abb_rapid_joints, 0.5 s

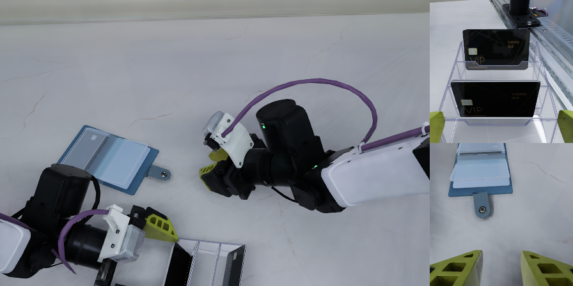R joints 35 101 40 25 -22 -15, 317 -8 58, 40 74 -54, 88 -48 1, 32. L joints -26 89 16 21 68 50, 139 65 57, -20 -93 -31, -98 21 1, 94. Camera -98 -5 710, 58 -2 -82, -3 -100 0
T_ROB_R: MoveAbsJ [34.7,100.6,40.0,25.3,-21.8,-14.5], vmax, fine, tool0;
T_ROB_R: g_MoveTo 31.6;
T_ROB_L: MoveAbsJ [-25.7,89.1,16.4,20.6,67.7,50.5], vmax, fine, tool0;
T_ROB_L: g_MoveTo 94.4;

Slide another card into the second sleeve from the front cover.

T_ROB_R: g_MoveTo 31.9;
T_ROB_L: MoveAbsJ [-25.7,89.1,16.4,20.4,67.7,50.5], vmax, fine, tool0;
T_ROB_L: g_MoveTo 89.7;
